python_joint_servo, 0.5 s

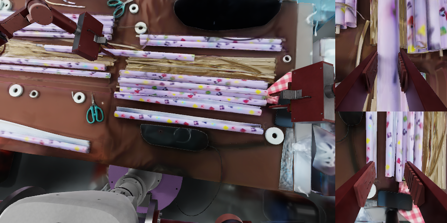R joints 17 9 9 -92 112 100 -73, 440 -544 223, 1 35 -94, 100 -3 0, 37. L joints -18 69 10 -68 -121 66 50, 650 117 109, -3 -48 -88, -100 2 2, 23. Base. Camera 290 -211 820, 14 6 -99, 8 -100 -5
right.servo_j([0.304, 0.150, 0.166, -1.599, 1.950, 1.746, -1.281])
right.gripper.move(0.037)
left.servo_j([-0.306, 1.210, 0.182, -1.192, -2.113, 1.146, 0.873])
left.gripper.move(0.023)
base.move(0.000, 0.000, 0.000)

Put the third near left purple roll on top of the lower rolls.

left.servo_j([-0.372, 1.655, 0.284, -1.086, -2.145, 0.967, 0.573])
left.gripper.move(0.017)
